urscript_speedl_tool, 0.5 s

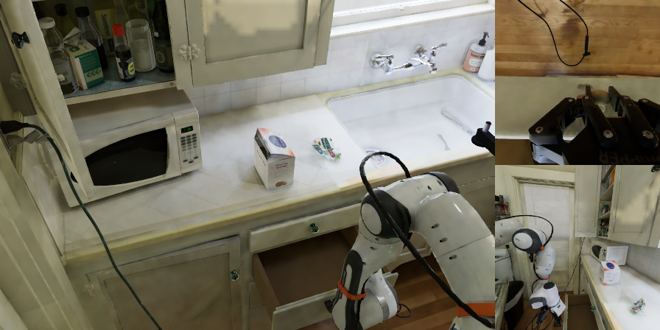R 304 1346 759, -6 98 17, -95 0 -33, 32. Camera 1075, 0 68 74, 100 0 0

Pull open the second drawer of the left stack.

speedl(in_tool([0.008, 0.000, -0.001, 0.00, 0.02, 0.00]), a=5)
rq_move(99)
